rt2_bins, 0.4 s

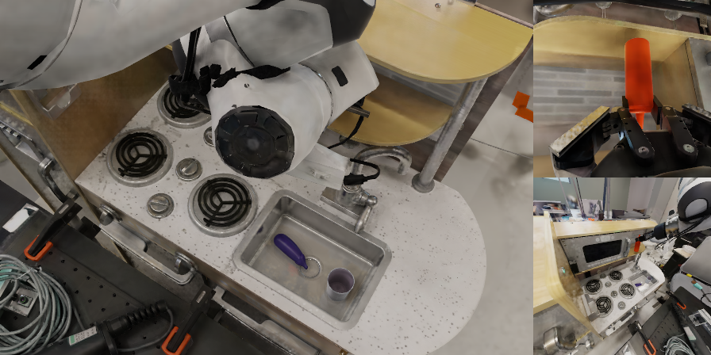R 685 -102 347, 77 21 -60, -26 96 0, 32. Camera 232 -315 913, 40 28 -87, 57 -82 0

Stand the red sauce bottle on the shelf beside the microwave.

0 136 130 123 128 128 128 255
